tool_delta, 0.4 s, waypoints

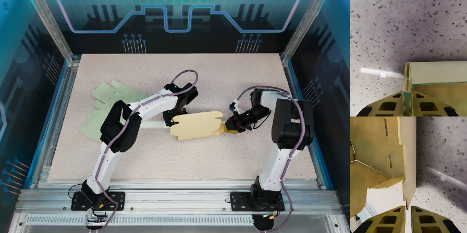R 222 907 457, -69 71 -15, 70 71 8, 4. L -2 914 492, -2 100 6, 99 1 15, 6. Camera 946, 0 86 50, 100 0 0

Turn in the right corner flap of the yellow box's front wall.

R492489520505504498496 L500500500500500500494
